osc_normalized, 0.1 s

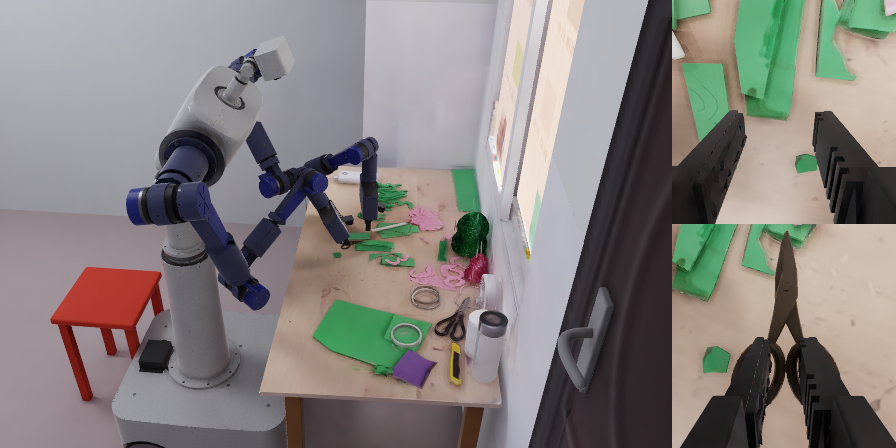R 366 51 109, 42 17 -89, 37 -93 0, 12. L 426 160 102, 0 0 -100, 15 -99 0, 30. Camera 504 -1559 1275, -9 82 -56, 99 10 0

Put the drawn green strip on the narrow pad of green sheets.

[-0.001, -0.007, -0.002, 0.000, 0.000, 0.000, 0.77, -0.003, 0.003, -0.001, 0.001, 0.000, 0.004, 0.23]
